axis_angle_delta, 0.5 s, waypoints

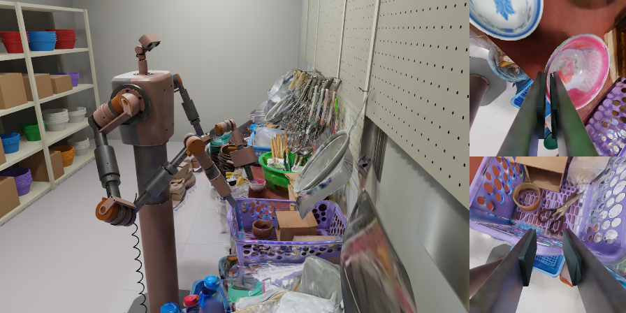R 445 -403 214, 46 18 -87, 38 -93 0, 26. L 487 87 101, 35 -25 -90, 74 -51 43, 3. Camera 573 -1559 819, -10 93 -34, 99 10 0

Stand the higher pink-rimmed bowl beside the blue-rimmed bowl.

right rotation: -0.36 0.90 0.26 0.1; gripper: 2.6
left position: -0.1 -0.2 -5.3; rotation: 0.48 -0.88 0.02 0.3; gripper: 0.0
